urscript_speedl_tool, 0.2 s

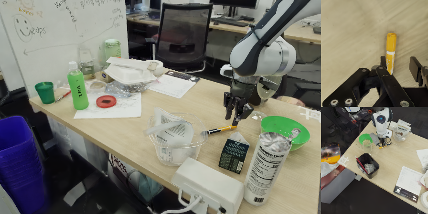R 282 472 664, -9 100 -4, 35 0 -94, 40. Camera 522, 1 53 85, 100 -2 0

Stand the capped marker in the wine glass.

speedl(in_tool([0.000, -0.002, 0.038, 0.00, 0.00, 0.00]), a=5)
rq_move(140)
